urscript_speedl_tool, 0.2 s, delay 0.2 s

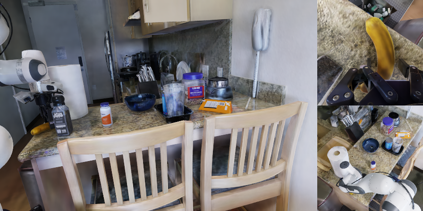R -546 331 904, 0 100 0, -71 0 71, 58. Camera 347, -2 29 96, 100 8 0

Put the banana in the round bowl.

speedl(in_tool([-0.012, 0.000, 0.000, 0.00, 0.00, 0.12]), a=5)
rq_move(118)
